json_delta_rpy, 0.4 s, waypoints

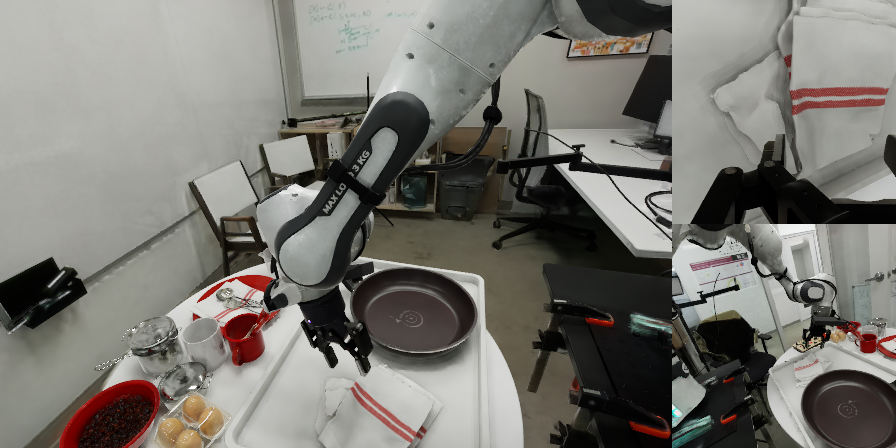R 561 65 122, -34 11 -94, -89 29 35, 73. Camera 426 452 627, 30 -84 -45, -95 -30 -7

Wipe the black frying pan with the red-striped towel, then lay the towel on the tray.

{"arm": {"position": {"x": 9.9, "y": 6.9, "z": -50.1}, "rotation": {"roll": -0.2, "pitch": -0.4, "yaw": -0.2}, "grip": 0.57}}
